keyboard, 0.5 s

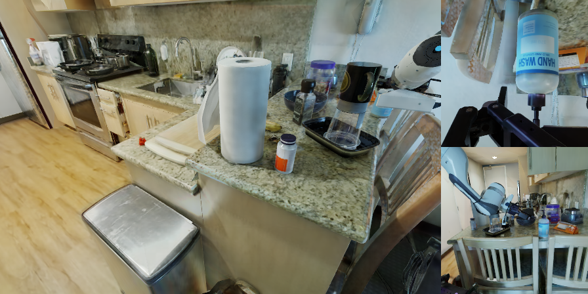R 636 250 785, 43 50 75, -87 0 50, 87. Camera 383, -1 53 85, 100 2 0

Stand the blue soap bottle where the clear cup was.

> f1
